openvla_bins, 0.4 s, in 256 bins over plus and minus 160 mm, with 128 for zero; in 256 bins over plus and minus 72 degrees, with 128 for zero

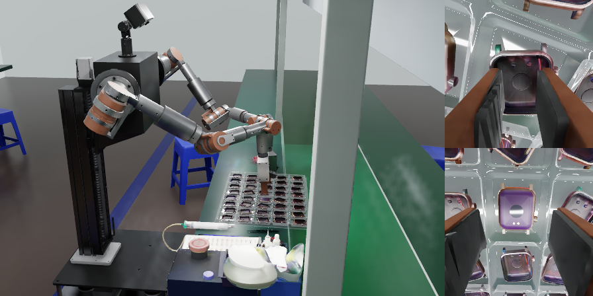R 177 168 1909, 7 94 34, -10 34 -93, 41. L 203 146 2086, 1 94 33, 21 32 -92, 19. Camera 874, 0 -94 -34

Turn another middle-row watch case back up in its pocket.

129 111 121 139 103 104 234 125 98 110 113 135 130 106
